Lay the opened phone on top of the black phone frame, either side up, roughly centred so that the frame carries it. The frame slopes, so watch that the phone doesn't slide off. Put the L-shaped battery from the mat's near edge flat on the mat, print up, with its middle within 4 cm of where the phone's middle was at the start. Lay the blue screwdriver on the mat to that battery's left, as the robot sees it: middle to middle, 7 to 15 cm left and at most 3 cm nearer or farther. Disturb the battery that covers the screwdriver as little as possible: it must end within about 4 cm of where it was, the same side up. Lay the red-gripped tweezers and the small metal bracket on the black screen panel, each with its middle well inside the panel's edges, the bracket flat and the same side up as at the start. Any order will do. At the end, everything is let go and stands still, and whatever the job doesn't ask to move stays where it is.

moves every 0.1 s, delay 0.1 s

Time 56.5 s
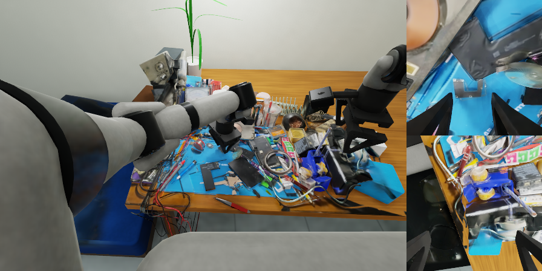C546 R583591327500600500526500597089e614510251 L517640359500600499551500414040e472563302

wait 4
L500499502499498499500
L501500504499497499500
L501503502
L502504500
L501504500
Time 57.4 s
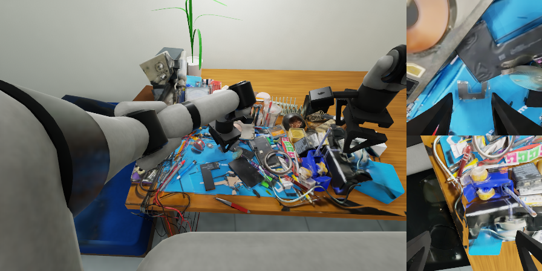C546 R583591327500600500526500597089e614510251 L517640360500600499552499415040e473562302

L499504500
L499504500
L500503500
L500503499e502494501
L500503499e502493502
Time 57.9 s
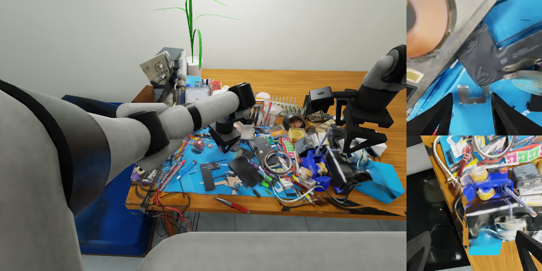C546 R583591327500600500526500597089e614510251 L517642361501600499552499415040e474563302

L499502500
L500503499
L500500500
L500500500
hold
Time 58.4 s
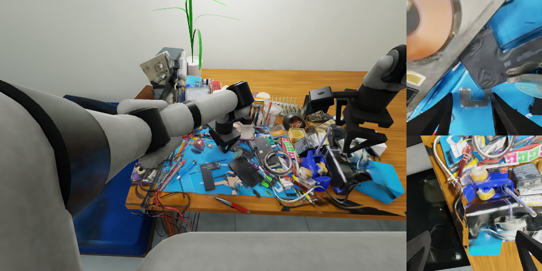C546 R583591327500600500526500597089e614510251 L517642361501600500553499415040e474562302

L500500498
L500500498
L500501498
L500502498
L500502498500500500495
L499500499500500500495
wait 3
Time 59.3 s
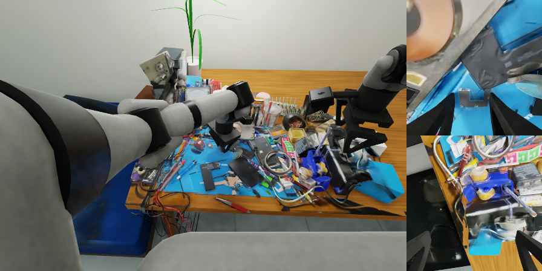C546 R583591327500600500526500597089e614510251 L517642361501600500553500415036e475561302

hold
L501500499500500500495
L501500499500500500495
L500501499500500500492
L500501499500500500494
L500500500500500500489e501494501
L500500500500500500490e502492502
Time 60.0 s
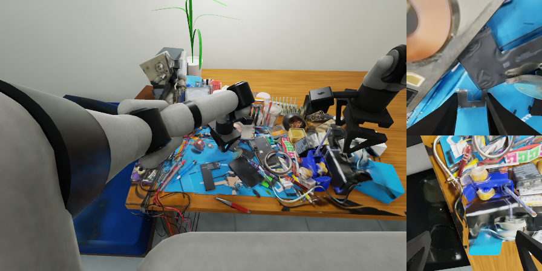C546 R583591327500600500526500597089e614510251 L518642361501600500553500415029e475561302

L500500500500500500491
L498500500500500500491
L495499500
L495497499
L493497497
